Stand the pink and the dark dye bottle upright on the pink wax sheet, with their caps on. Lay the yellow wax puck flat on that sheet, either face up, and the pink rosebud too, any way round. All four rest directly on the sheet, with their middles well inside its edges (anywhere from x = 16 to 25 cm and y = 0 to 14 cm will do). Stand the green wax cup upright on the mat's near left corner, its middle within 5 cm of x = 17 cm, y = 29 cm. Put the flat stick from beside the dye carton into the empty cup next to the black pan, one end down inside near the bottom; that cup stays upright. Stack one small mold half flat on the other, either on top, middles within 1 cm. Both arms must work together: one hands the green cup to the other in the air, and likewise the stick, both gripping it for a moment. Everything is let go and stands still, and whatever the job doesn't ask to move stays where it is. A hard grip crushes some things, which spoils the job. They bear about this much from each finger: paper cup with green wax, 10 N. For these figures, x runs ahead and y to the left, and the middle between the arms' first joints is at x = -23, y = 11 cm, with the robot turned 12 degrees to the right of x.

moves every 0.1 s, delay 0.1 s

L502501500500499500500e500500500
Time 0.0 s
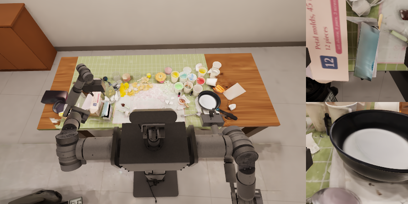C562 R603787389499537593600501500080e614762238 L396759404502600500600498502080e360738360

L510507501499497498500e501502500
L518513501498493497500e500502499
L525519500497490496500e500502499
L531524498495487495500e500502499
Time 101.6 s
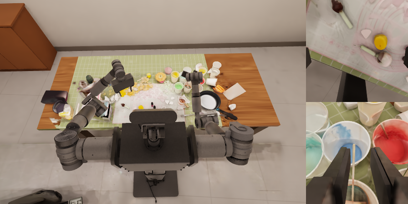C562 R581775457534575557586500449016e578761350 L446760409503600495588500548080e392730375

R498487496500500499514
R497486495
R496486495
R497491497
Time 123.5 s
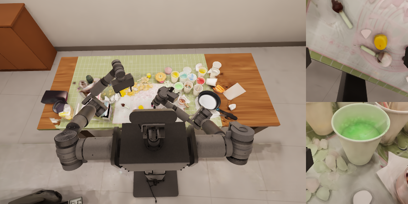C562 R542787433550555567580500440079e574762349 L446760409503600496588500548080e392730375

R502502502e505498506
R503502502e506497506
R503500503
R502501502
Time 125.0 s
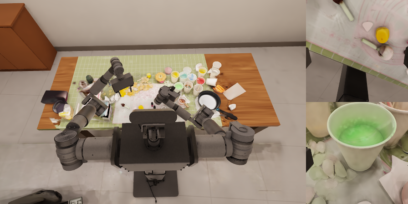C562 R545790437550555567580500440079e576762351 L446761408508598484587501549080e392729376

R507506508 L502502498488499493500e493493502
R507505507 L501501499491499495500e492492503
R507506507501500499500 L498501500491498495500
R508507509 L501502498488498493500
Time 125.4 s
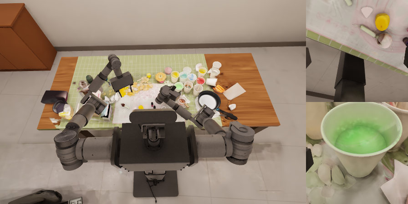C562 R547792440550555567580501440079e578762351 L448762407518594470587499549080e391727376

R507506506 L501502499490498495500
R506505506 L501501499490499494500
R507507508 L502501498487499492500
R505505506 L501501499491498495500
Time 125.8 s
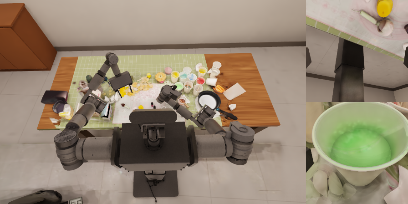C562 R550795443550554567580500440079e579762351 L448763406528585455586500552080e391726377

R505505506 L501501499490498495500
R507506508 L502501498487499493500
R506505506 L502500499491499495500
R504503504 L502500499490499494500
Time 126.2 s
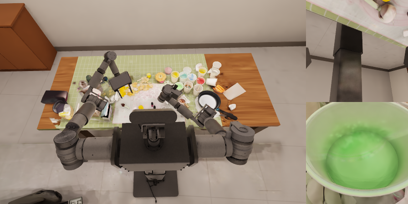C562 R552797446550554567580500440079e580762352 L448764406535575444584501554080e393723378

R504503504 L502502498486499492500
R503503503 L502501498484498492500
R502501502 L503500498484498492500
R501500501500500500491 L503499499491498495500
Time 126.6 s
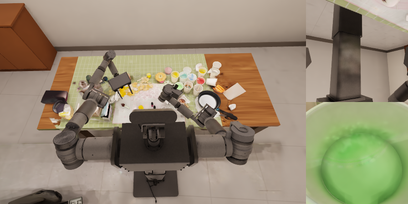C562 R553798447550554567580500440079e581762352 L448765405545556430584501554080e397717380

R500500500500500500491 L503496500
hold
hold
hold
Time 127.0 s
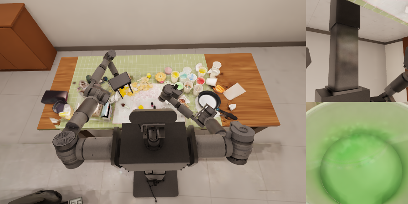C562 R553798447550554567580500440071e581762352 L450763405546555430583501555080e400713382

hold
R500495500 L500501499
R500492500 L501502498
R500490500 L501502498
R500491500 L501502498
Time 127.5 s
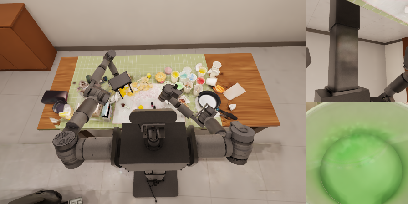C562 R552797447550555567580500440071e581761353 L450764405546555430583501556080e400714382

R500492501 L501502498
R500493501 L501502498
R500493500 L501502498
R500494500 L501501498
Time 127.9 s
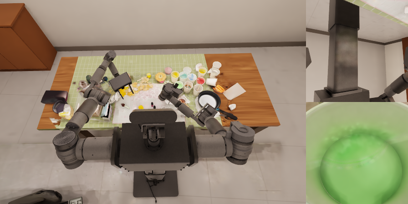C562 R552794447550555567580500440071e581761354 L451764405546555431583500556080e399715381

R500494501
R500495501 L500501499
R500495500
R500496500 L501501499
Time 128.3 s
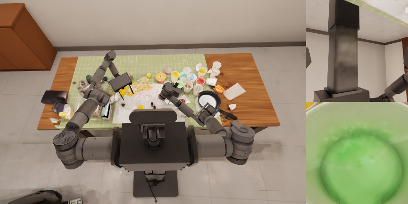C562 R552792447550555567580500440071e581760354 L451765404546555431583500556080e399717381

R500497500 L500501499
R500497500 L500501499
R500496500 L500501499
R500497501 L501500499
